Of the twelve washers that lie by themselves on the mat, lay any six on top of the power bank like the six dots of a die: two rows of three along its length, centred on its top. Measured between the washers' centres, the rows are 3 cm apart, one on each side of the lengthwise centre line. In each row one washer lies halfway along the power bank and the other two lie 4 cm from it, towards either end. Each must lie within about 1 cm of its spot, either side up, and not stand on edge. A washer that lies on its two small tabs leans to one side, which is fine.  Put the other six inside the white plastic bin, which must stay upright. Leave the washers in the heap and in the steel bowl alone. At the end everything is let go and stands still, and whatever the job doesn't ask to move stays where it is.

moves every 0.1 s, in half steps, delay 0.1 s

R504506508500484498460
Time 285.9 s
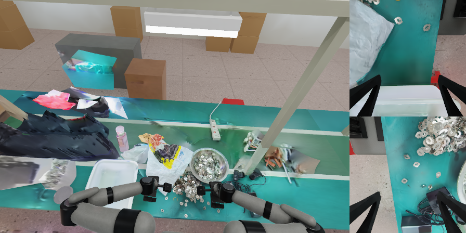C546 R562759338497600500507500600089e616673281 L475762346500600500492500400089e417674298

R509510518500468496460
R515512521500462494466
R513508528504460494486
R509510524502460496500e490482508
R509512522502462496500e490484510
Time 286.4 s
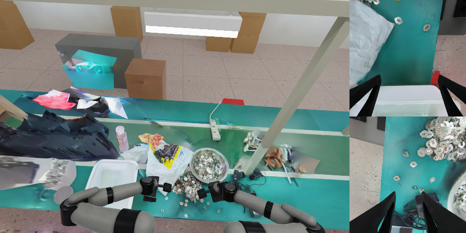C546 R564763341499600499478501597040e616673281 L475762346500600500492500400089e417674298

R511506530506462494500
R509506532506460494500
R511512526502460496500
R511512526502460496500
R511510528506462496500
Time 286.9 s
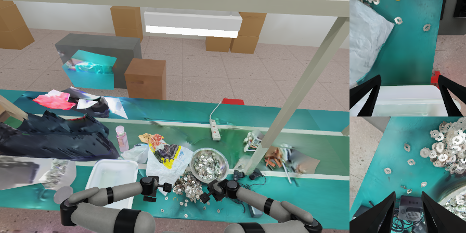C546 R567767345502600501445500583040e614672283 L475762346500600500492500400089e417674298

R509510526506460496500
R507512524504460496500
R507512530506460496500
R505512530506460498500
R505514526506462500500
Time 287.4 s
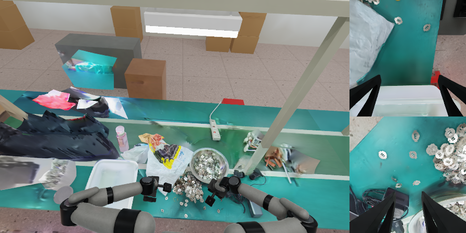C546 R569771350505600505419501558040e614674286 L475762346500600500492500400089e417674298

R505512526506462500500
R505514526506460498500
R505514528506460498500
R503514526506462500500
R503514526506462502500
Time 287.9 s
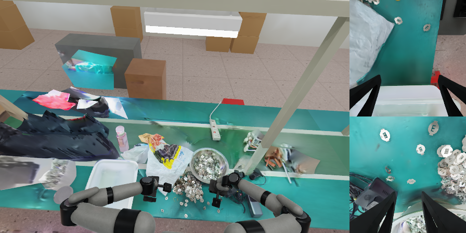C546 R572776355504599510404501526040e612677291 L475762346500600500492500400089e417674298

R503514524506460502500
R503516522506460500500
R503516522506460500500
R499516518504478502500
R496514512
